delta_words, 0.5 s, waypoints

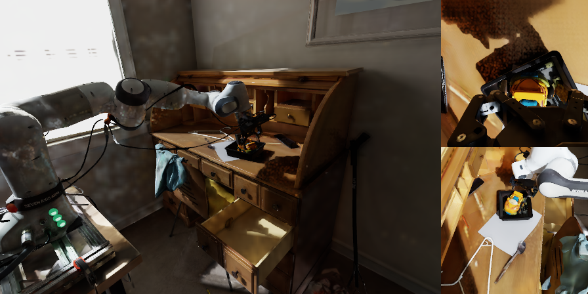R 140 433 1044, 24 96 15, -87 28 -40, 77. Camera 847, -2 38 92, 100 6 0

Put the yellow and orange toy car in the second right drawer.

R left 3 up 5 away 13 ccw 1 close 1
